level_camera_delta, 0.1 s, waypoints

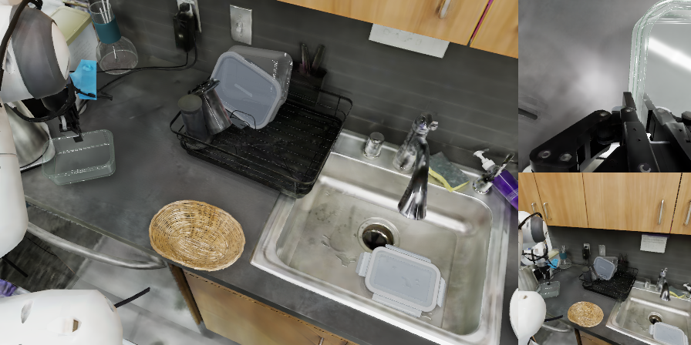R -484 824 702, 3 99 -10, 24 -10 -96, 11. Camera 1016, 0 82 58, 100 0 0

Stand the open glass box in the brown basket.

R534439474498498500489
